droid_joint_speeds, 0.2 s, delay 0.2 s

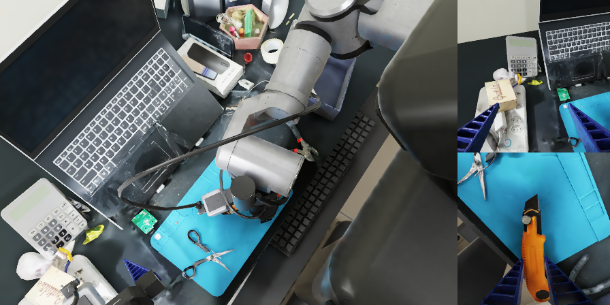R joints -78 -22 83 -104 -67 84 -44, 227 13 70, 1 0 -100, 83 -55 1, 31. L joints 26 37 26 -143 55 58 95, 338 318 218, 78 -21 -59, -26 -96 0, 103. Camera 149 219 955, 20 -27 -94, -81 -59 0

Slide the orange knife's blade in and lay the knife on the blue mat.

[0.20, -0.46, -0.34, -0.42, 0.05, -0.38, 0.07, 1.00, 0.00, 0.00, 0.00, 0.00, 0.00, 0.00, 0.00, 0.04]
